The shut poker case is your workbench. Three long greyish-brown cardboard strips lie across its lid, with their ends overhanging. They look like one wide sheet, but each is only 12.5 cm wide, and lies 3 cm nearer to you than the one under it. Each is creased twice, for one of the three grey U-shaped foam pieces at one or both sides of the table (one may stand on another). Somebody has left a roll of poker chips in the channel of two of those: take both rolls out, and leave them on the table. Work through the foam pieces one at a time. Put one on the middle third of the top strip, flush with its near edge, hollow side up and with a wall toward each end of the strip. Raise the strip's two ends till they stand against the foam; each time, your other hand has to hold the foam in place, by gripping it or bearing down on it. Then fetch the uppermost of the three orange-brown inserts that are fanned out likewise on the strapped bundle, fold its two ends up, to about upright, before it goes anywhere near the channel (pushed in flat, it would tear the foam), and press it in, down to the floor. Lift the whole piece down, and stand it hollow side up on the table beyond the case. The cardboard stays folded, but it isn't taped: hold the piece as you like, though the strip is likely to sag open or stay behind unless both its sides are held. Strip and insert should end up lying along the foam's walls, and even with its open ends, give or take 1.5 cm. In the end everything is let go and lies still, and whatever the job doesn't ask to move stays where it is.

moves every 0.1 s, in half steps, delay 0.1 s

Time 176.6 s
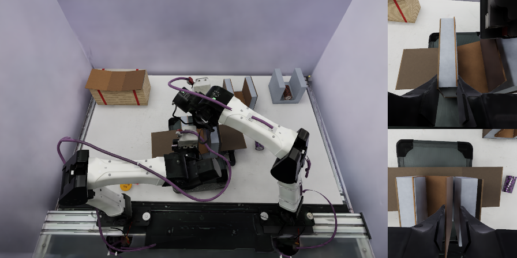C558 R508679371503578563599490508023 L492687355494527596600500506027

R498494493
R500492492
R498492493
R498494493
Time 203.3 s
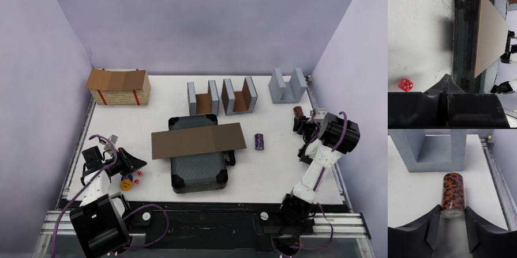C558 R624734413503510599600503497039 L449723353561549563558419507000

R496502496
R496502496
R496502496
R497502497
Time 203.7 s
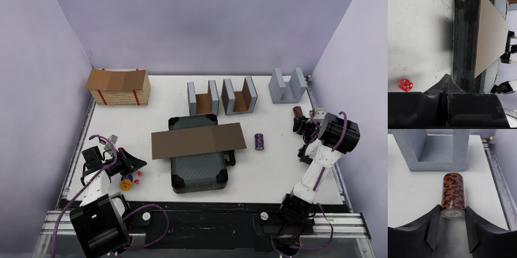C558 R623734413501509600600502499039 L449723353561549563558419507000

R497502497
hold
hold
hold
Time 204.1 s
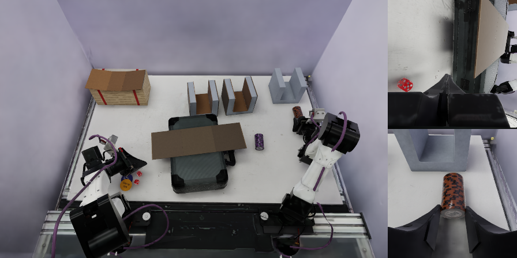C558 R623734413501509600600502499039 L449723353561549563558419507000

hold
hold
hold
R501500499500500500514
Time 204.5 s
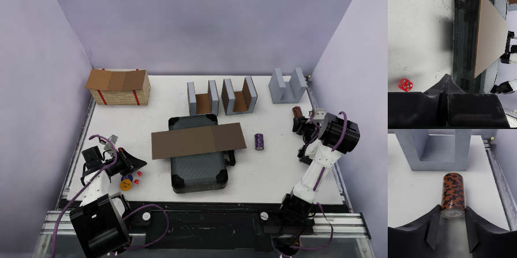C558 R623734412501509600600502499039 L449723353561549563558419507000

R501502499500500500514
R500502500500500500512
hold
R500506500
